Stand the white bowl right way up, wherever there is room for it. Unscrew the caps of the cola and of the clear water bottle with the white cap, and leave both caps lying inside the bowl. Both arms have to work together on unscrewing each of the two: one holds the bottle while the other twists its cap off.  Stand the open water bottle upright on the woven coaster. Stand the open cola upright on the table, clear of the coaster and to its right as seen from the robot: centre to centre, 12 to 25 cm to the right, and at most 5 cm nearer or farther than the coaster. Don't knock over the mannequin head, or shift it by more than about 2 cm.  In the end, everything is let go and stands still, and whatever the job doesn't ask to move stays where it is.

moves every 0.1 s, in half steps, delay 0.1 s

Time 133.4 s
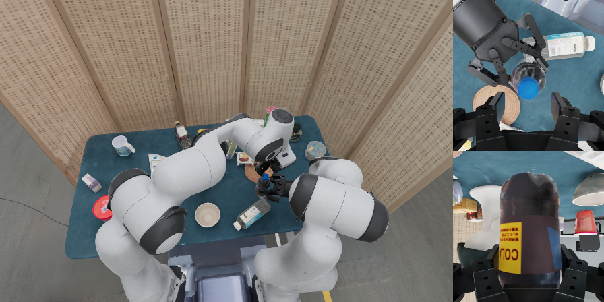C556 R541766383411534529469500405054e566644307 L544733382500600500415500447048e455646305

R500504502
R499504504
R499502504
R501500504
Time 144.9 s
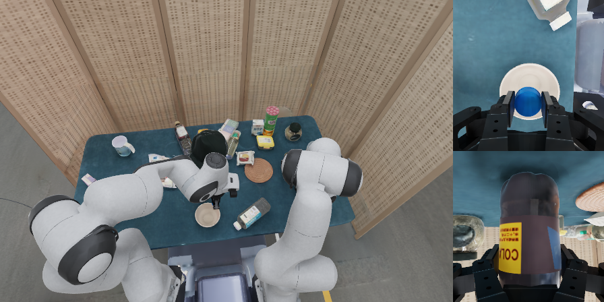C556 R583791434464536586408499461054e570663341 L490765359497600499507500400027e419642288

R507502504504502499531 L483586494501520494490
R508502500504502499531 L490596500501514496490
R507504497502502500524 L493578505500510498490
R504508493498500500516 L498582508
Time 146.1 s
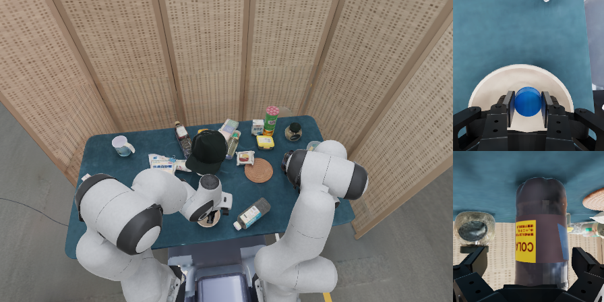C556 R588790430466533588407501464084e572662339 L486794356499600499493499400027e440643302

R503454409498494498500 L507522516
R478450411497490495500 L505520515
R453450414495486493500 L507518516
R434448410494482489500 L507518516
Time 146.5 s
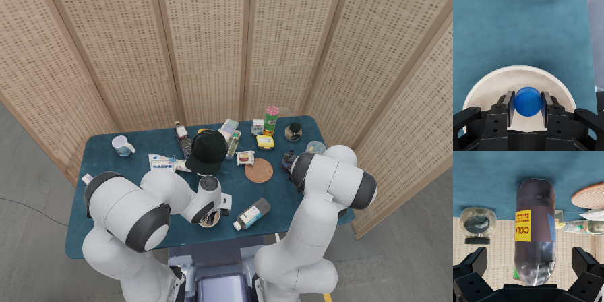C556 R590784419465535587408503462084e573656330 L485798356499600499494499400027e445644304

R441458422494484489500 L509516516
R437458421491482486500 L509514516
R432460418490478481500 L511514515
R425460414488476479500 L511512515
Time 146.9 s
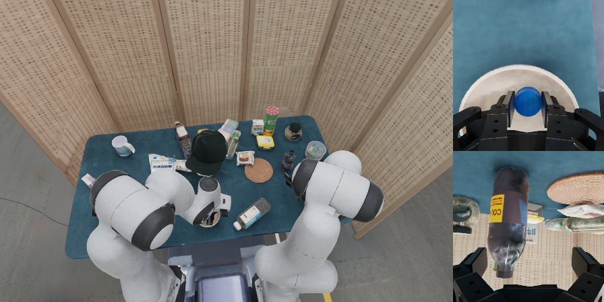C556 R583778411460537584411507454084e571649320 L485800356499600499494499400027e447644305

R438466427491482484500 L511510515
R440470430490476479500 L511506515
R442478430489468473500 L511504517
R448488436487460466500 L511502517
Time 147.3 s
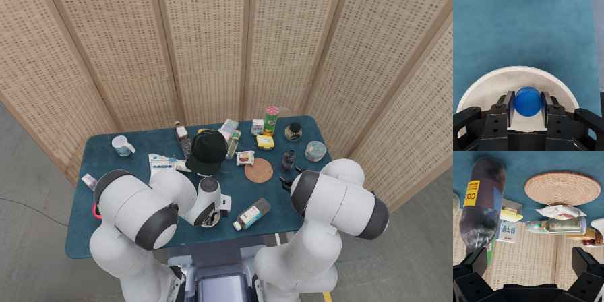C556 R575773404455543578418514445084e567645308 L485801356499600499494498400027e449645305

R457494446486458462500 L511502517
R463502453486458462500 L510502512502498498514
R469506456486458462500 L507502508502498500512
R470512457484458462500 L503500503502500500512
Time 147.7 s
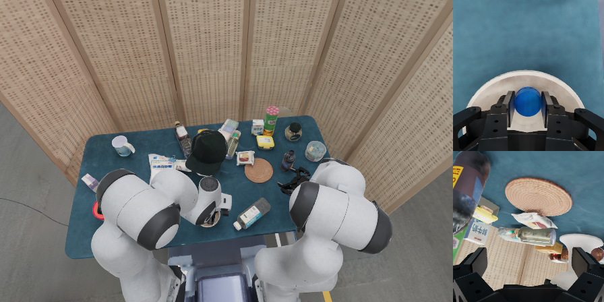C556 R571772399449553568432524430084e565643301 L486801357500600499494499400027e450645305

R472514459484460462500 L500496502
R470514459484460460500 L498494502
R468514458484460460500 L496494501
R465516454484460460500 L496468501
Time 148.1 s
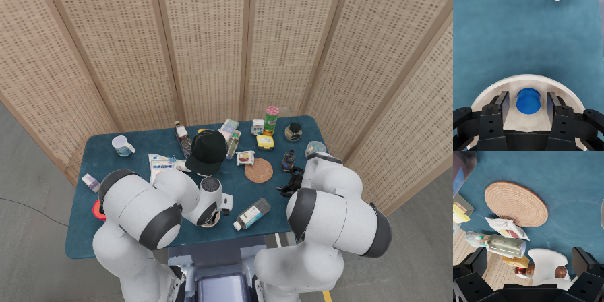C556 R566773394446568551458531415084e563642297 L487801358500600500494500400039e451645306

R462516449486462460500 L496440499
R463518445488466463500 L495410497
R467516446489470465500 L496390491
R471516447491474467500 L492380490497496497500
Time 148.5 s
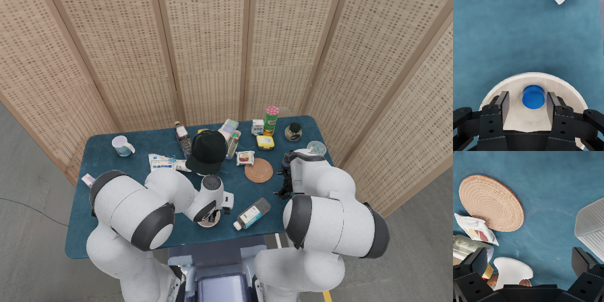C556 R560776390450579536483531407084e561642294 L488796359499600501492501400039e445644304

R472514449491474467500 L484376490497502497500
R472514449492476470500 L477378493498508498500
R472514451492476470500 L475382494500512500500
R469518446493472466500 L470384496500524500506e380512421
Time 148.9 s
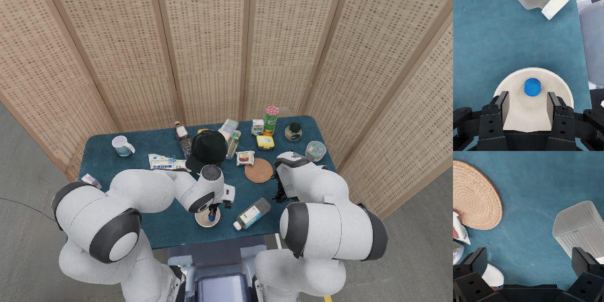C556 R554778384456586525502528404084e559641291 L489780359501600500490500401039e427642296

R466520441492468461500 L466386499502536502506e389516425
R460522438493464458500 L460394504502546502507
R458522440495462458500 L458402507503548503500
R458522440495462458500 L456408507503550503506
